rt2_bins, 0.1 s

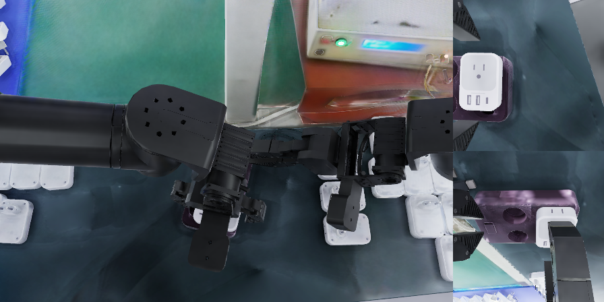R 393 -55 78, 20 74 -64, 17 62 77, 18. L 289 14 75, 0 0 -100, 27 96 0, 103. Camera 168 3 757, 32 -1 -95, -3 -100 0

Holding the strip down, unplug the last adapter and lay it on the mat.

0 128 130 124 128 128 128 255 129 128 125 128 128 128 13
